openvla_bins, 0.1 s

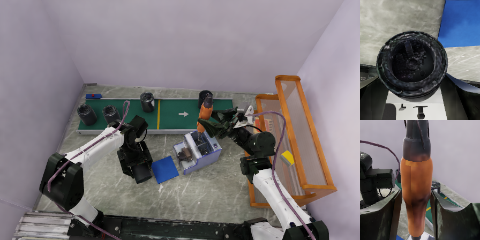R 89 -16 748, -77 -64 3, 58 -67 47, 39. L -165 209 922, 10 62 78, 91 -38 18, 69. Camera 985, 2 -54 -84

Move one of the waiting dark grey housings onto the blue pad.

128 128 128 128 128 128 59 129 134 131 127 128 128 158
